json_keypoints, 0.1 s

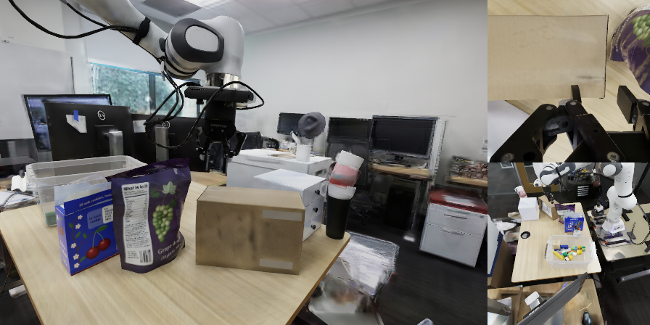R 551 -212 214, -16 -4 -99, -49 87 4, 44. Camera 126 -591 351, 80 56 -21, 58 -82 4
{"arm": {"points": [569.4, -206.7, 332.8, 566.3, -239.9, 213.1, 534.9, -183.7, 215.6]}}

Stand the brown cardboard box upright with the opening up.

{"arm": {"points": [610.5, -182.2, 322.8, 593.5, -227.7, 208.4, 563.2, -170.9, 208.4]}}
